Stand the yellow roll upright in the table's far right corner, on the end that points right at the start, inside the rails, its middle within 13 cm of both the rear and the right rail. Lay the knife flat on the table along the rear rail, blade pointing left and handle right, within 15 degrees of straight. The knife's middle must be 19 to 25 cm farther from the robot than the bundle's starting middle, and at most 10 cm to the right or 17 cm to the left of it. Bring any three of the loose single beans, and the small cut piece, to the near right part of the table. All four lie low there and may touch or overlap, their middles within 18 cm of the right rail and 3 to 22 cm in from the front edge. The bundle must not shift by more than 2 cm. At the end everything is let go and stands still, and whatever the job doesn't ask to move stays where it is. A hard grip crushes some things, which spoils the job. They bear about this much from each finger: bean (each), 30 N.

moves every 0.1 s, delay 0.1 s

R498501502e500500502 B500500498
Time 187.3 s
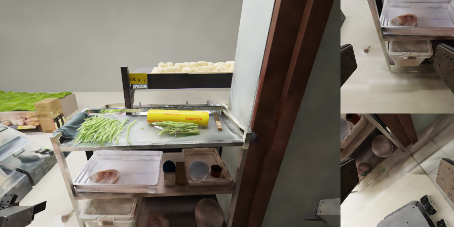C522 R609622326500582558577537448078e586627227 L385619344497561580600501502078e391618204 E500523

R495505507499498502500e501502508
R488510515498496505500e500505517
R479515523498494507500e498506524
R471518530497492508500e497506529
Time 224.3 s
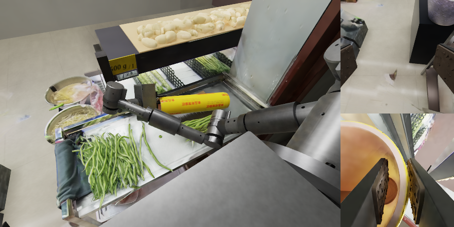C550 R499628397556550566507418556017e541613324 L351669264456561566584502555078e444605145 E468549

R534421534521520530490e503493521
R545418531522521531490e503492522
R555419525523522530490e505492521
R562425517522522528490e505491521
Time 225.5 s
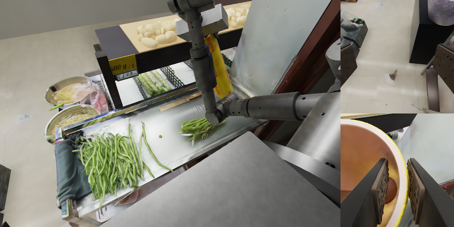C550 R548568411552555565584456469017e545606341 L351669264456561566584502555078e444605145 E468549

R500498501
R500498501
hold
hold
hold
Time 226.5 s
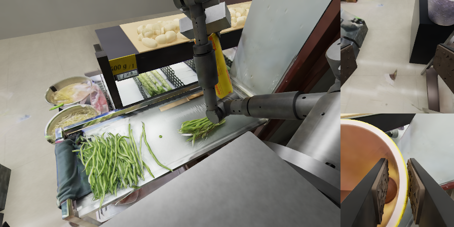C550 R554570416551560561586462466017e547604345 L351669263455561566584502555078e444605145 E468549

R555509531499512518490e516490522
R560508530500513520490e518488524
R558506526502513521490e519488523
R552504520503512519490e518489520
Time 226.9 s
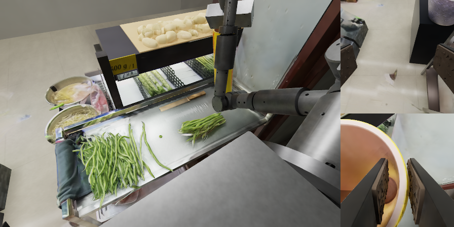C550 R578573429542574552586486451017e553601353 L351669264456561566584502555078e443605145 E468549

R541503514503510515490e514491515
R525501508502506509490e509494509
R510500503501503504490e504498503
hold
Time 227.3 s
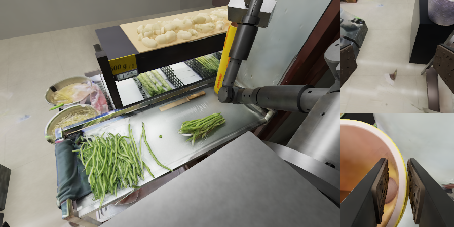C550 R590574432536578551582499443017e557598358 L351669264456561566584502555078e444605145 E468549

hold
hold
hold
hold
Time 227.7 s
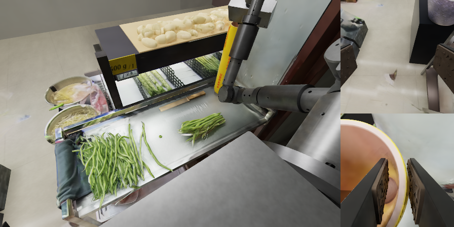C550 R590574432536578551582499443017e557597359 L351669264455561566584502555078e444605145 E468549

hold
R498498500497504502490e496490508
R495492500491511507490e490470523
R495488500490513508490e489464527
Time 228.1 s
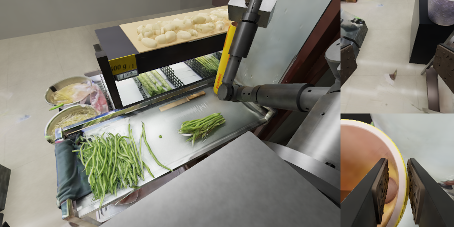C550 R589574432536583542577499436017e556594361 L351669264456561566584502555078e444605145 E468549

R497491501495507504490e494480514
R499496500
hold
hold
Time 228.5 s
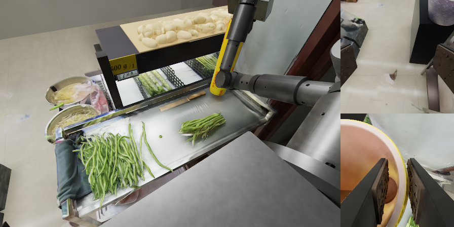C550 R588571432536586537573499432017e552587366 L351669264455561566584502555078e444605145 E468549

hold
R500500499500502500490e492498498
R501500497499507500490e475492494
R501501494498509500490e464487491
R499501494498507500490e469489491
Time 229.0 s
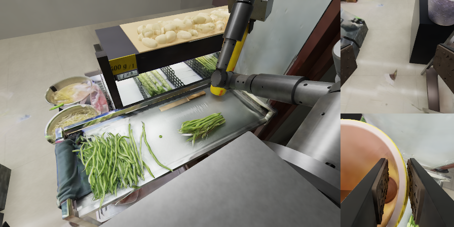C550 R589571431539586533567498426017e547585365 L351669264456561566584502555078e444605145 E468549

R498501497499503500490e484494495
hold
hold
hold
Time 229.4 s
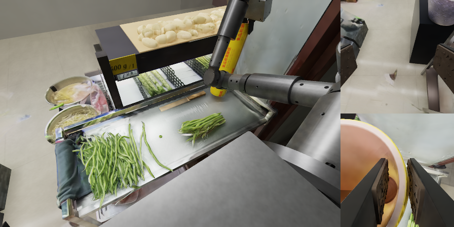C550 R588572430540586531565497424017e543584364 L351669264455561566584502555078e444605145 E468549

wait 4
R500500501500498500490e504501501
R501501504499491500490e516505505
R503501506498482500490e530509509
R504500505498476499490e540511510
R504498503498475498490e543511509
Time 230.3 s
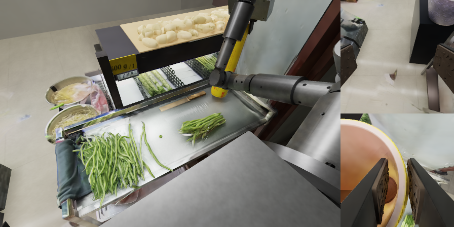C550 R589572432530587538584495446016e553587366 L351669264456561566584502555078e444605145 E468549

R503497501498477497490e538508507
R502497500499485497490e525505504
R502499499500494498490e511502501
hold
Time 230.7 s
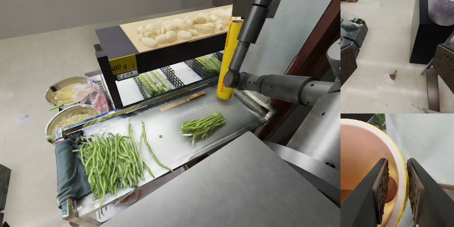C550 R590571432526587542592492461016e562589368 L351669264456561566584502555078e444605145 E468549

hold
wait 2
R500503502504500501490e499507494
R500509505512500503490e498522481
R500510505513500503490e498525477
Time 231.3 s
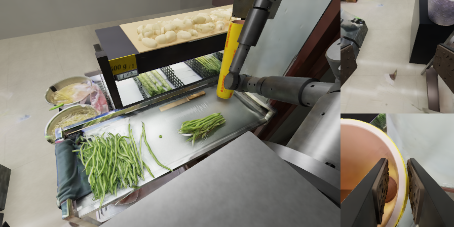C550 R589572434524583550592497461016e562592366 L351669264455561566584502555078e444605145 E468549

R501506501506500501490e500513488
R501502500
hold
hold
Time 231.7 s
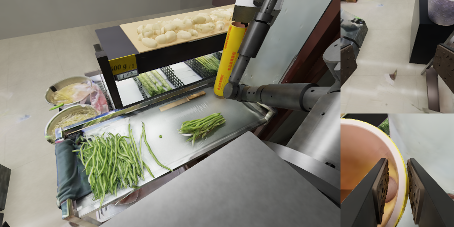C550 R590575434523581554592500461016e562598360 L351669264455561566584502555078e444605145 E468549

hold
R500505500e500505495
R500513501503500500490e499513486
R500515500e499515483
R500509499e500508491
R500502500
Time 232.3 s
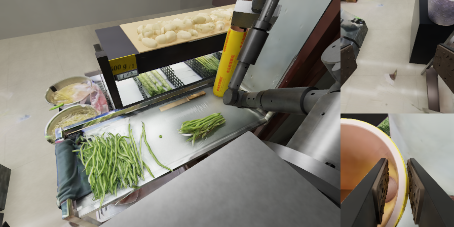C550 R590579434523580556592500461016e562601357 L351669264455561566584502555078e444605145 E468549

hold
hold
hold
R500500500500500500514
R501500500500500500509
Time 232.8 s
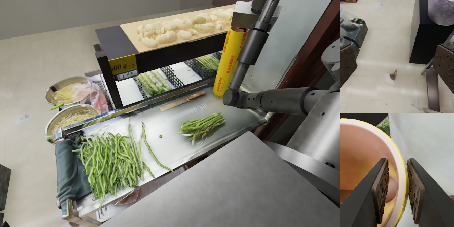C550 R590579434523580556592501461022e562601357 L351669264455561566584502555078e444605145 E468549

hold
hold
hold
hold
